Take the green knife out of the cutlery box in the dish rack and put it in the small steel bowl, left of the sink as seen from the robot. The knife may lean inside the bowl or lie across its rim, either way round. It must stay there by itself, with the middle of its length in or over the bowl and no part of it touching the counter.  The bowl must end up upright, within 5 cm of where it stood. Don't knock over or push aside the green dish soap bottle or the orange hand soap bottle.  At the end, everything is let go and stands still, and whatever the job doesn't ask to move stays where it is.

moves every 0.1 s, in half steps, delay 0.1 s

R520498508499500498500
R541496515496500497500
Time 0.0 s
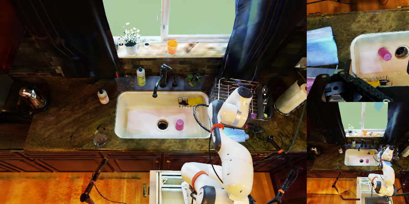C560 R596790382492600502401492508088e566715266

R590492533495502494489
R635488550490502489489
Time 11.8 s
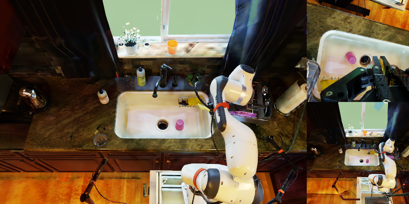C560 R578769388474596487407471477008e572708280

R309528491511490530493
R309534486510490533493
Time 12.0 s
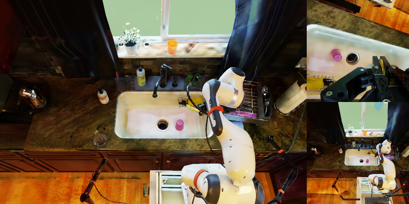C560 R563771387468594488411465472008e572709277

R310536484510490533493
R313542480510490533493
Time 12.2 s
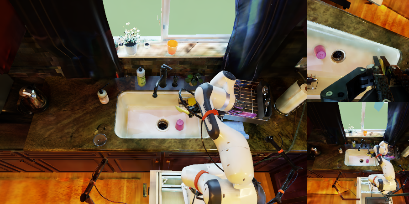C560 R549774385461591488415459467008e573710274

R317544478510490533493
R319546475510488533493
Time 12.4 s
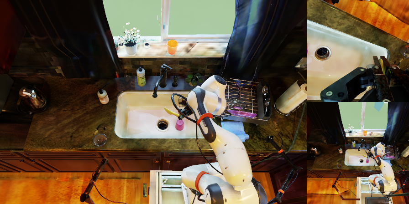C560 R534777383454588488420453462008e575711273

R322550471510488533493
R324552470510486533493
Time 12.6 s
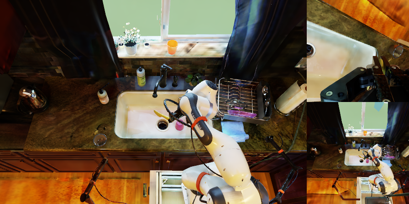C560 R520781381448585487426448458008e577712272

R325556469510486533493
R327558468510486533493
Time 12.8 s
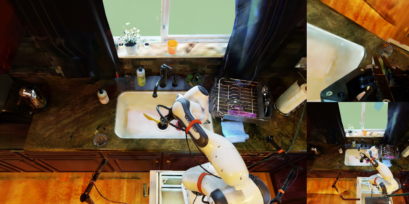C560 R507786377442580486432443453008e579712273

R327562473507486532493
R326566476507486532493
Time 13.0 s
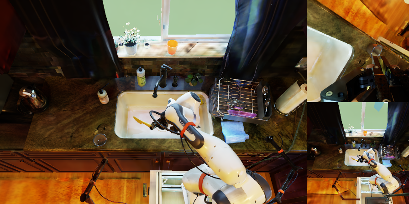C560 R493790373436576486440439448008e581711275

R325568481505484533493
R324576488506482535493
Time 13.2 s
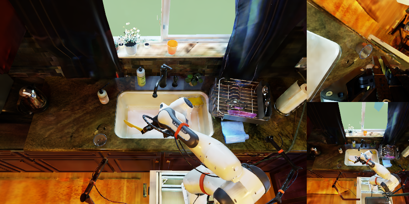C560 R481794369431570484448436444008e581709280

R321582496506480535493
R319592511505486529493
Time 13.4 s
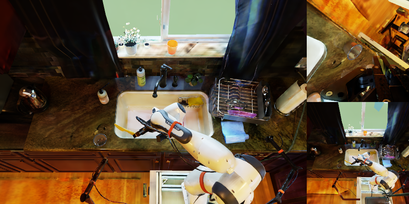C560 R469799365425564481458433439008e578706289

R314600522504490521493
R319604533501494515493
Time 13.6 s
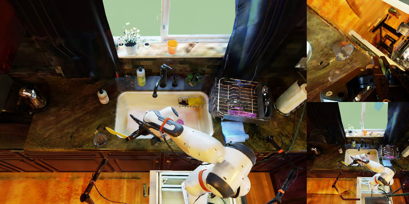C560 R457805362422559478466431436008e571704299

R324606537499496512493
R347598544501498511493
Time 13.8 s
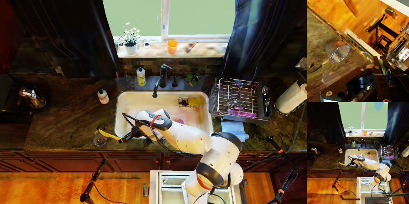C560 R446811362421556476471431434008e561704309

R366590545500500509493
R398570542500502509493
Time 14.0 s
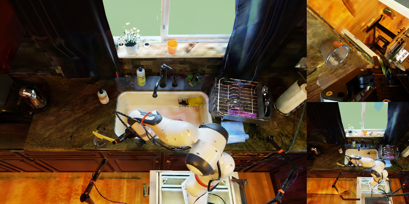C560 R436818362420555474474430433008e552706319

R420550541499504507493
R446530534501506506493
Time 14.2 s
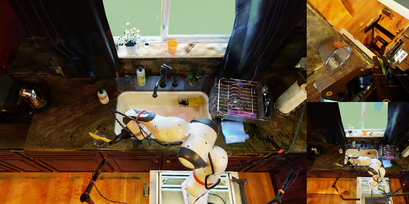C560 R430823364420553473476430433008e546708325

R462514531500508504493
R472506525499508503493
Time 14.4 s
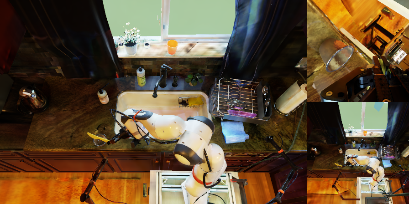C560 R427826365419553473477430433008e543710328

R480502522499508503493
R481504521499508503493
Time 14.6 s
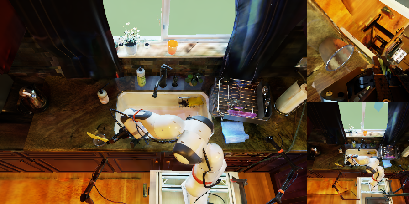C560 R427826365419552473477430433008e543710329

R483504520499508503493
R486506516498506501493
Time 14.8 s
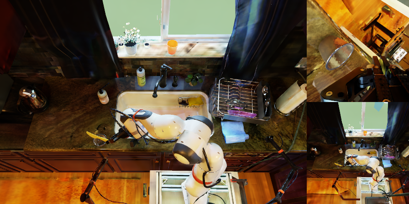C560 R426825366419552474476430433008e542710329

R490508512
R494506510
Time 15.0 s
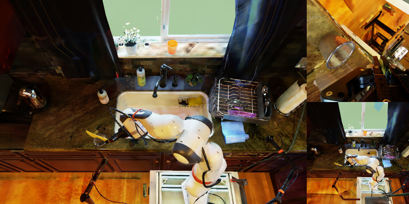C560 R425826367418552475476429434008e542711329

R498502505
hold
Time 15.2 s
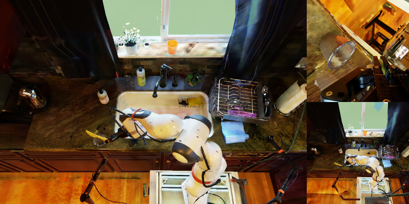C560 R424826367418552475475429434008e541711330

R503496501
R503496501
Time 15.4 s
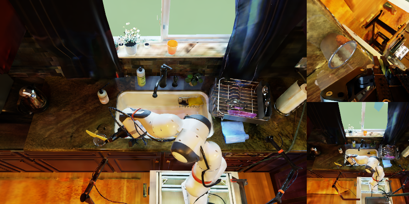C560 R424827368418552475475429434008e541711331

R504496498
R504498498
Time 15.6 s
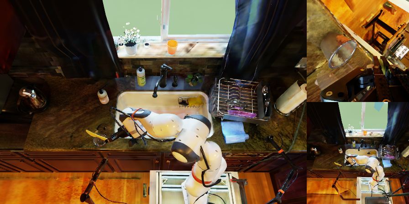C560 R424826368418552476475429434008e541711331

R503498496
R503498496
R504498498
R504498498
R504498498
R500514500
R496530502
R490556507
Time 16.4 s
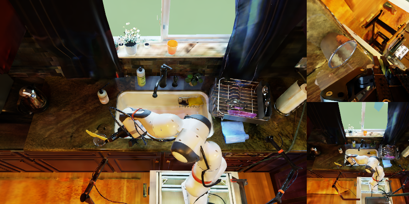C560 R424827368418551476475429434008e541711331

R485580510
R482584513
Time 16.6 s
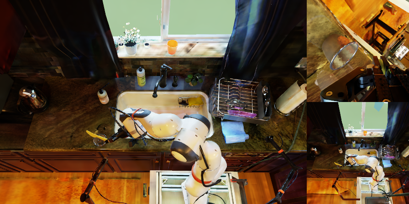C560 R424829368418551476475429434008e540712332

R479580515
R479570517
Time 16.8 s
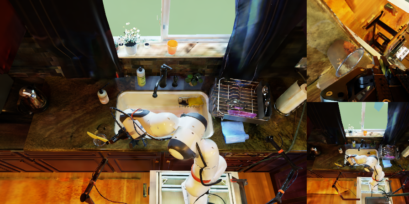C560 R424835368418552475475429434008e537714335

R481562516
R484552513
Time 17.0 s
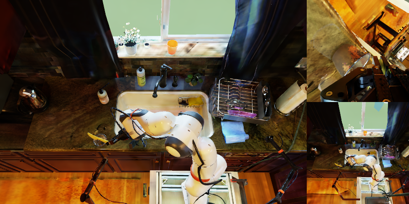C560 R423840368418552475475429434008e535717338

R488546511
R489532510
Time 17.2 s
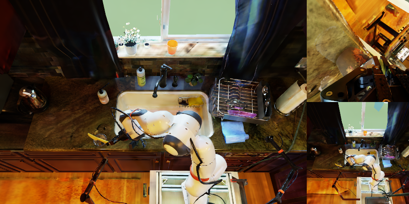C560 R423843368418552475475429434008e533719340

R489522510
R492514511
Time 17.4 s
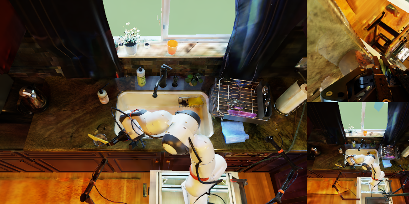C560 R422845368418552475475429434008e532720341

R492510511
R493510508
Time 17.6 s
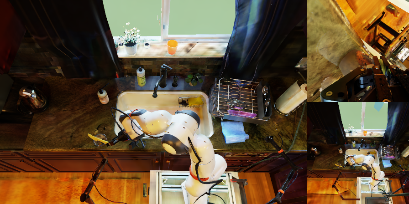C560 R422845369418551475475429434008e532720341

R495510507
R495510507
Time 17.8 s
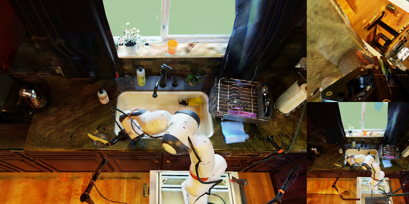C560 R422845369418551475476429434008e532720341

R496510506
R497506504
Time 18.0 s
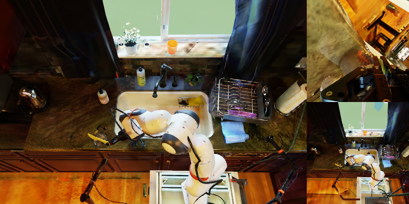C560 R422846370418551475475429434008e531720342

hold
hold
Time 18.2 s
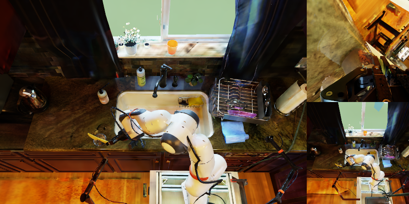C560 R421846370418551475475429434008e531721342

R503502496
R502502495
R503502496
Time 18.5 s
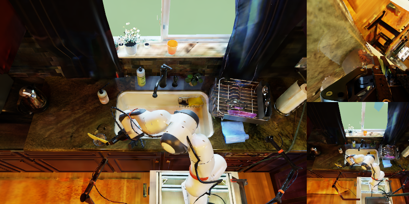C560 R421846370418551475475429434008e531721342

hold
hold
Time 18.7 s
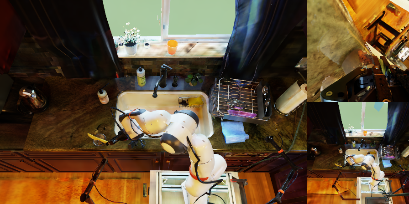C560 R421846370418551475475429434008e531721342

hold
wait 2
R504500498502500499540
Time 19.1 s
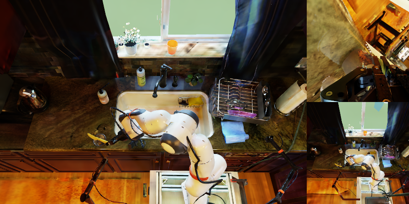C560 R421846370418551475475429434008e531721342

R504500498502500499540
R501500497500500500540
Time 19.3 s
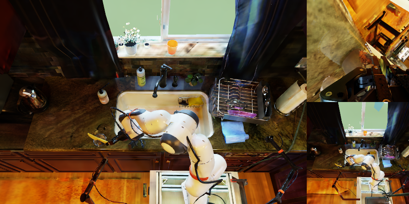C560 R421846370418552476475429434014e531721342

R499496498501500502538
R497494499501500502528
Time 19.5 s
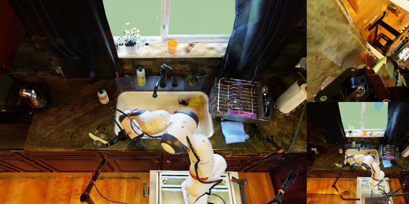C560 R422847370418552476475429434034e531721342

R498494501501500502519
R500496500501500502509
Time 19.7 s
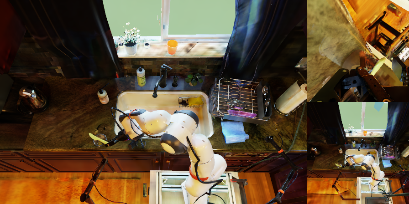C560 R422847370418552476475429434053e531721342

R500496500
R499496498
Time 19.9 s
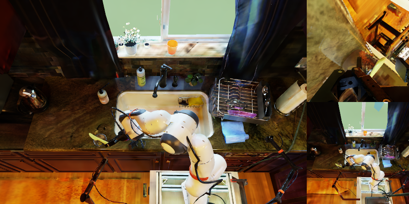C560 R421847370418552476475429434058e531721342

R499496498
R499496498
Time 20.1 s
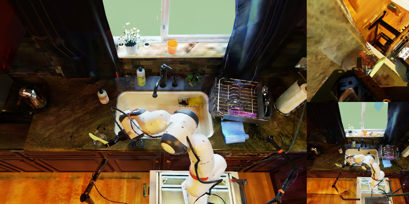C560 R421847370418552476475429434058e531721342

R499496498
R499496498
R499496498
R520484504
R538472510
R567440518
R589410525
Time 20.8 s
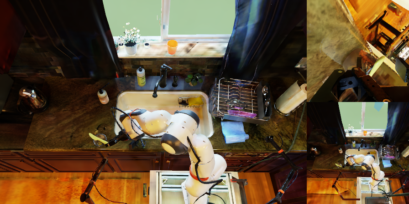C560 R423846371418552477475430433058e532720341

R589388520497498499511
R582376512496498497511
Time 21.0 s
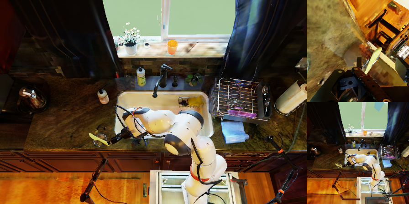C560 R428840374417551477475430433059e536717339

R564394499496498497512
R549418491
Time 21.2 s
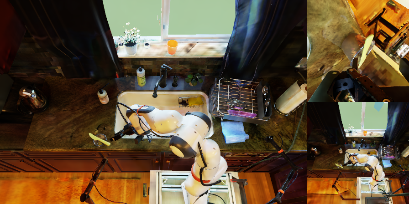C560 R433831376417551478475430433069e542712334

R536454486496498496500
R525480487494496496500
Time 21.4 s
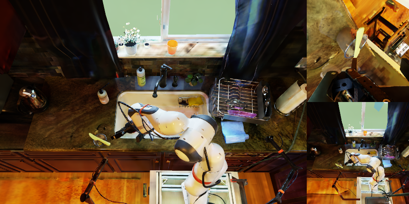C560 R435825376417551478475431432071e546709330

R519496493494496496500
R513502495494496496500
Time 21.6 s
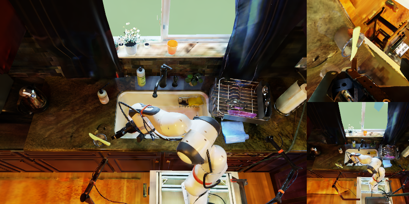C560 R436823375417551478475431432071e548708328

R513502498494498496500
R511502499494498496500
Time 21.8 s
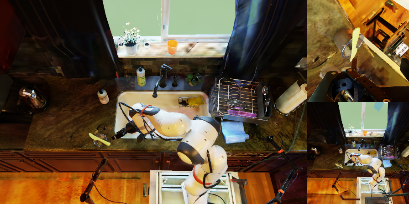C560 R437823375417551477475430433071e548708328

R509500500
R505500502
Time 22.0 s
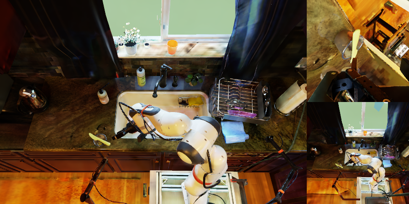C560 R437823374417551476475430434071e548708328

hold
hold
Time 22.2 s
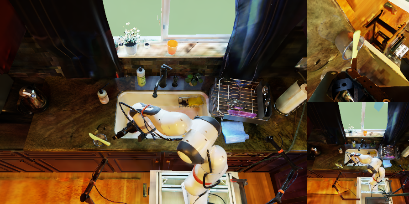C560 R438823375418551476475429434071e548708328

hold
hold
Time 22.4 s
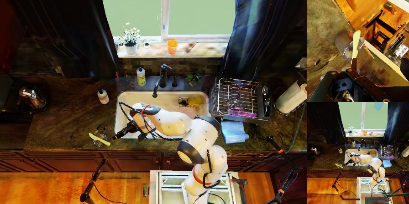C560 R438824375418551476475429434071e548708328

hold
hold
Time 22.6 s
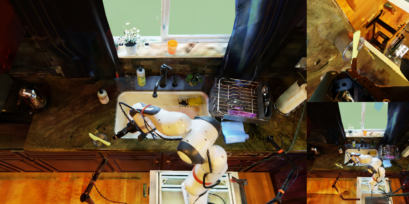C560 R438824375418551476475429434071e548708328

hold
hold
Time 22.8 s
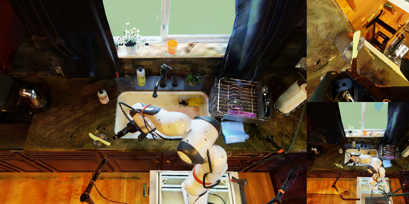C560 R438824375418551476475429434071e548708328

hold
hold
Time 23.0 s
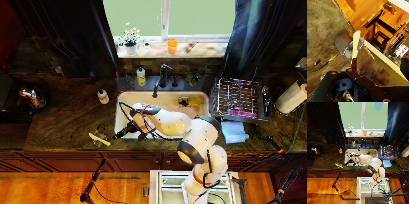C560 R438824375418551476475429434071e548708328

hold
hold
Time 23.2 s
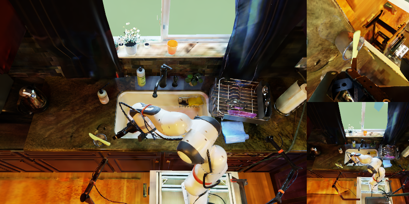C560 R438824375418551476475429434071e548708328

hold
hold
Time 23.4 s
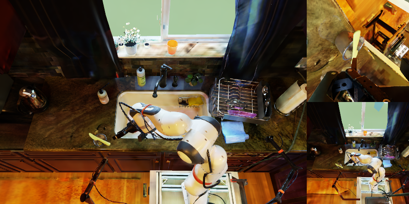C560 R438823375418551476475429434071e548708328

done
